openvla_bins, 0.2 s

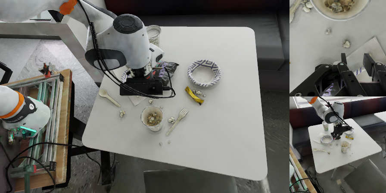R 9 -21 711, 15 45 88, -99 2 16, 35. Camera 733, -17 -45 -88

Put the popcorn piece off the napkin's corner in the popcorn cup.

131 136 148 127 126 127 100
